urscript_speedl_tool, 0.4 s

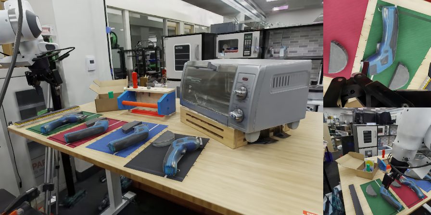R -470 160 827, 5 99 15, -95 0 30, 84. Camera 305, -1 28 96, 100 5 0

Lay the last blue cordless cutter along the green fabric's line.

halt
